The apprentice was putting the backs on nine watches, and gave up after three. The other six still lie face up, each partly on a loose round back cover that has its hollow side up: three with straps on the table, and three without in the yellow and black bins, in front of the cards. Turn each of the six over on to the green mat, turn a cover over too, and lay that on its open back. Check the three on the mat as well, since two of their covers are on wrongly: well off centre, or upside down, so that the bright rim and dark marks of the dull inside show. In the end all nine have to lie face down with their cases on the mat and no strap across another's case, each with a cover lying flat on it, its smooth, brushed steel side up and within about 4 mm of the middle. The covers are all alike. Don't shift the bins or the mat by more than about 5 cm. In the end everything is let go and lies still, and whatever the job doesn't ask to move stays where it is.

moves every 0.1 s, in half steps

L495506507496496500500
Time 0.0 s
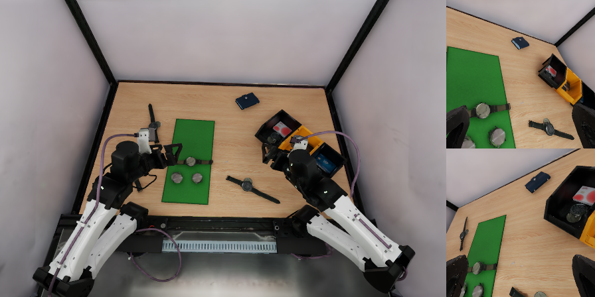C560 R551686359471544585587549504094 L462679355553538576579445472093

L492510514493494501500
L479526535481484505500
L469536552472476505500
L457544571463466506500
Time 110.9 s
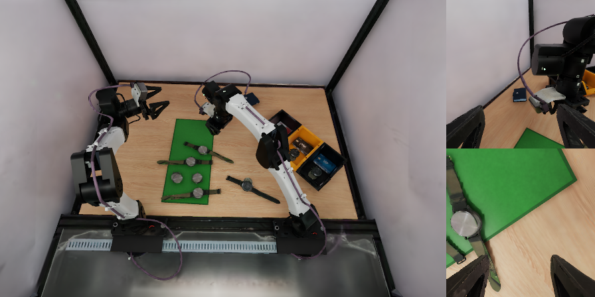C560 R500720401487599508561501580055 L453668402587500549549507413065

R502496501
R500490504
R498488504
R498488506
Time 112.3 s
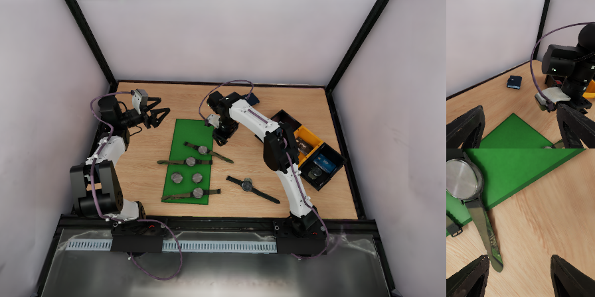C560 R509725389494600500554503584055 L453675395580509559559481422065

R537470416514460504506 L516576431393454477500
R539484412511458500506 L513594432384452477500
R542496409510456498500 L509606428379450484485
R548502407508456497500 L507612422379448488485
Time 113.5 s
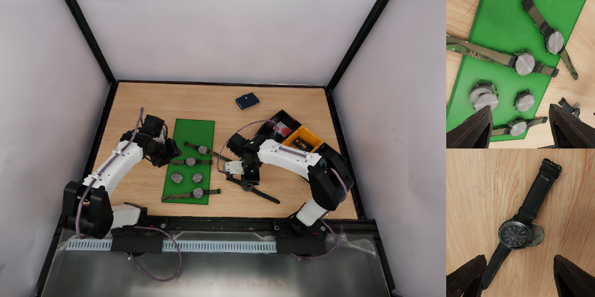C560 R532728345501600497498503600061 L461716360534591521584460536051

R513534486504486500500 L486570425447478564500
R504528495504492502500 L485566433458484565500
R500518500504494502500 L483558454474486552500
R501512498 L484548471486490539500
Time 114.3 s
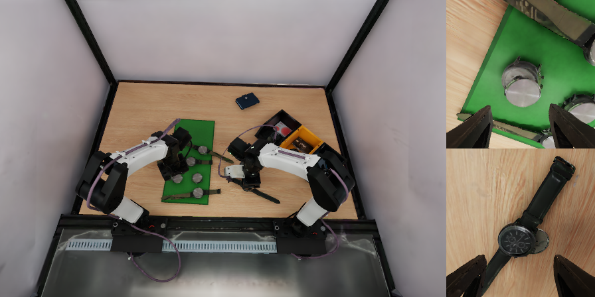C560 R532731344500600498493502600061 L460731349501600498588500548051

R508508492 L495502496500500506500
R503504497 L495502496
L496502494
L496500494
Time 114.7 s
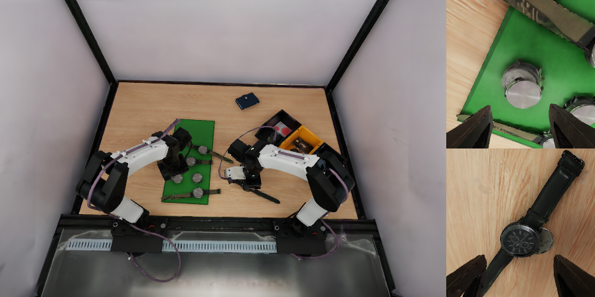C560 R533732343501600498492502600061 L459731349500600499588501548051

L498500495
L497500497
L495500496
L495498496
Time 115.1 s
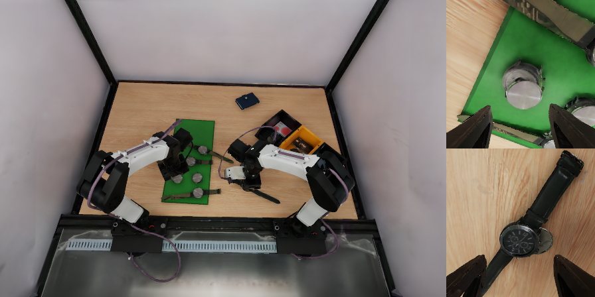C560 R533732343501600499492502600061 L459731349499600499588502547051

L497498497
hold
R501500498 L501500498
R501504498 L501502498
R500512500 L504510500
R499518502 L506518500
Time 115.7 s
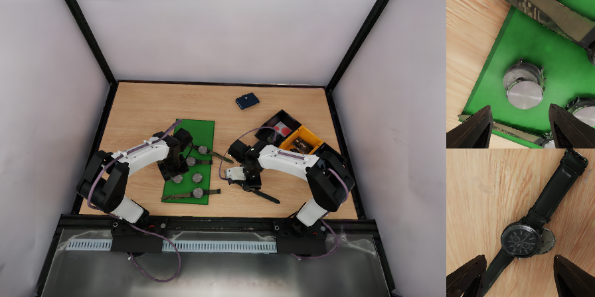C560 R533733343502600498492502600061 L459732349498600498588502547051

R497524501502498501500 L507526499
R497530501 L509530499
R497532503 L509528504
R496532505 L511524509506500496500
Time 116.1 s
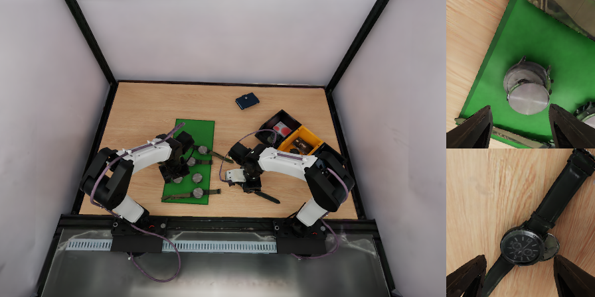C560 R533736343501600499491501600061 L459735347497600496588505547051

R496532505 L510520508506498496500
R498530504 L510516508506500496500
R499524502 L508512508
R499520502 L507510509
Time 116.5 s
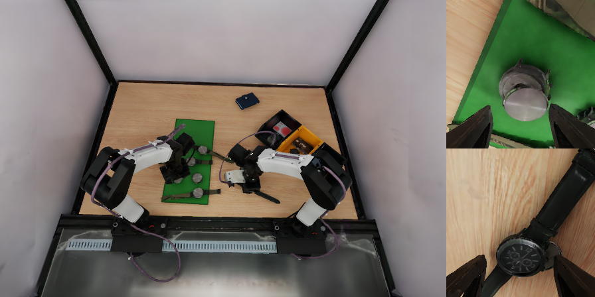C560 R533739343500600500491500600061 L460737347497600497588504547051

R499516502 L506508507
R500514500 L504506506
R502512501 L504506506
R502512501 L505504504
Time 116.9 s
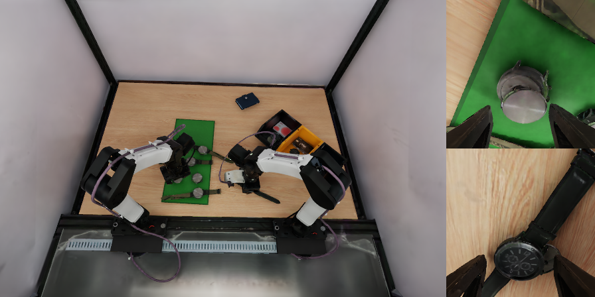C560 R533740343500600500491500600061 L460737348498600498588503547051

R503510499 L503504503
R502506501 L503502503
hold
hold
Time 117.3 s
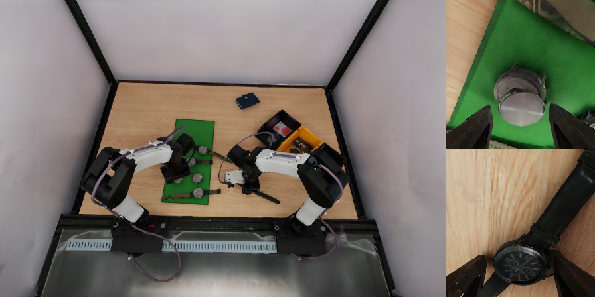C560 R533741343501600499491501600061 L460738348498600499588502547051

hold
hold
hold
R500500500500500500474 L500500500500500500482
R500500500500500500474 L500500500498500499482
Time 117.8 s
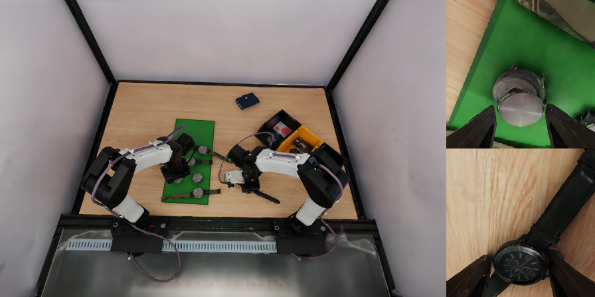C560 R533741343501600499491501600048 L461738348498600499588502547041

R500500500500498500482 L500500500498500499489
R500500500500500500491 L500500500500500500495
R500500500500500500491 L500500500500500500495
R500500500500500500491 L500500500500498500495
R500496500 L500496500500500500505
R500494500 L500492500
R500478500 L500480500
R500464500 L501470498
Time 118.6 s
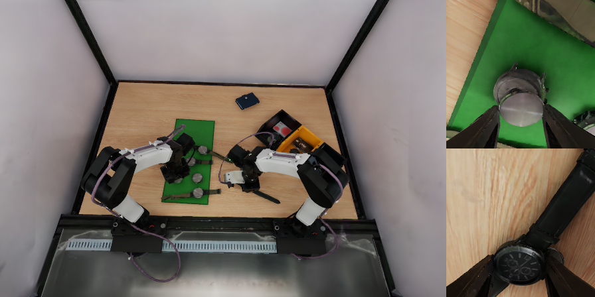C560 R533741343501600499491501600044 L460738348498600499588502547038

R500434500 L503456499
R496404505 L506444502
R489380511504512512490 L507444503
R489372511504524521490 L506448502
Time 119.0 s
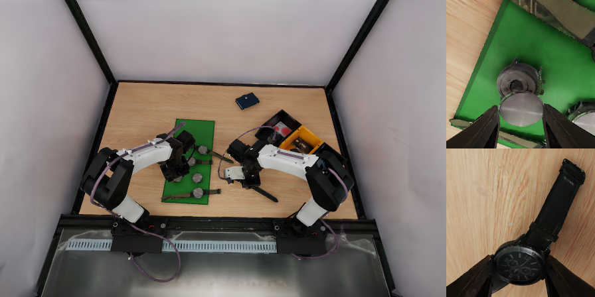C560 R532730344500600500491500600044 L461734348498600498588503547038

R488384512502552538490 L503462499
R482396516497576553490 L503470499
R470406524492596570490 L504474502
R455410529490606585490 L505476504
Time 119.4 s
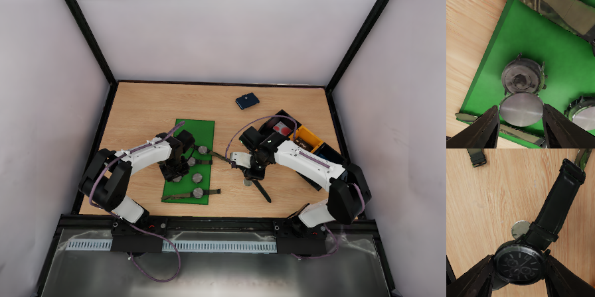C560 R531716348479598506524499597044 L460733348497600497588504547038

R447414534485606593490 L507476505
R441416536482602601490 L507476505504498495500
R433410546477592605490 L507478505
R431404551476584609490 L505484504
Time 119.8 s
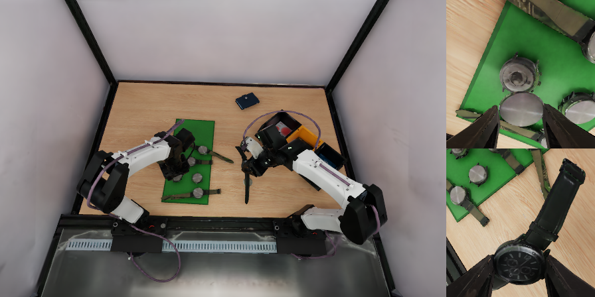C560 R528708353448584518563523574044 L461730348498600499588502547038

R428394552472568612490 L503494499
R429386555472558614490
R432380554470542613490
R434372553472532612490
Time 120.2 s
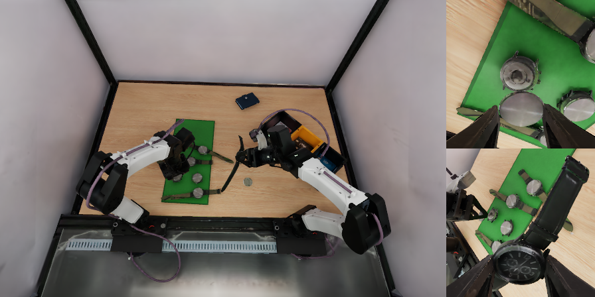C560 R521701360424558529564562546044 L461729348499600499588502548038

R438366550472518608490
R441362547474506604490
R445364544473492595490
R451366540474484589490
